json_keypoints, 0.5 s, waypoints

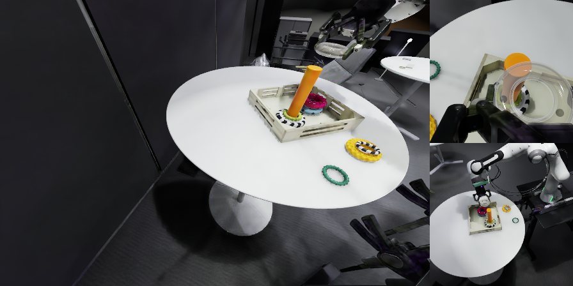R 643 -7 226, -4 72 -70, 100 9 3, 83. Camera 344 496 350, 62 -30 -72, -42 -91 1
{"arm": {"points": [648.3, -92.5, 309.3, 591.6, -11.1, 224.3, 694.3, -2.2, 226.9]}}

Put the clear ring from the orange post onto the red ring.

{"arm": {"points": [663.1, -160.5, 215.8, 629.7, -75.9, 131.4, 692.7, -74.5, 131.4]}}
